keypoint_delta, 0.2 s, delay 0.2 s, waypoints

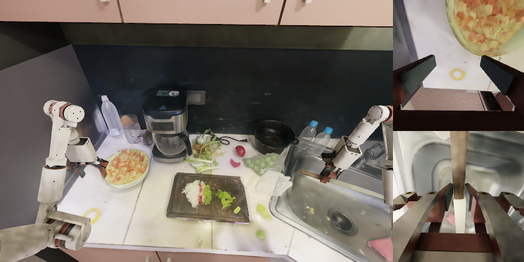R 527 587 415, 0 100 2, 41 -1 91, 23. L -408 573 409, -2 100 0, 100 2 1, 78. Base. Camera 843, 0 64 77, 100 0 0

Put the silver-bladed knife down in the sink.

R608487493507499508496500484 B500500500
